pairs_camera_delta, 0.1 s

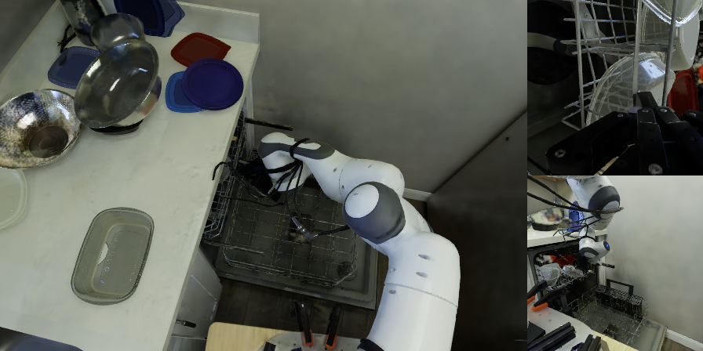R -107 -10 1214, -80 13 59, -57 -46 -68, 0. Camera 825, 0 -45 -89

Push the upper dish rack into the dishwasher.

position x=-9 y=-6 z=+11 rotation rx=+0.0 ry=+0.7 rz=+1.4
